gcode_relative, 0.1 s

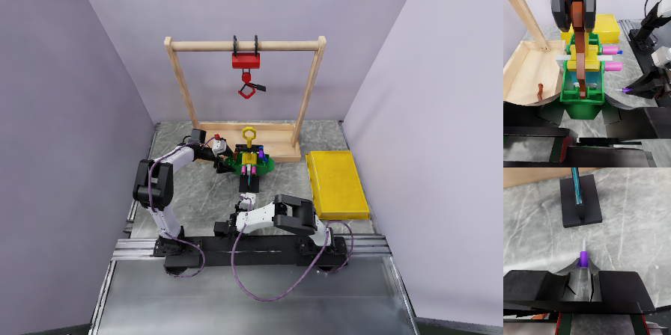R 167 23 32, 87 -15 -47, -19 -98 -5, 16. L 342 76 160, -6 -97 -23, -100 6 0, 70. Camera -184 0 968, 53 -1 -85, -1 -100 0

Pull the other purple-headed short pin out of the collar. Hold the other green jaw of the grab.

T1 G91 G1 X0.0 Y0.0 Z0.0 A-0.2 B-0.1 C0.2 S0.0
T2 G91 G1 X0.0 Y0.0 Z0.0 A0.0 B0.0 C0.0 S28.3
